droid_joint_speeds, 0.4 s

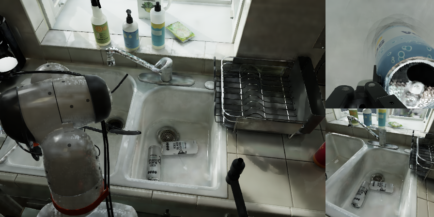R joints 10 14 24 -148 -11 162 55, 345 275 -142, -3 4 -100, 18 98 4, 60. Camera -159 -222 919, 60 12 -79, 20 -98 0

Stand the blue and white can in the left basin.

[-0.01, 0.00, 0.01, 0.00, 0.03, 0.00, -0.04, 0.00]
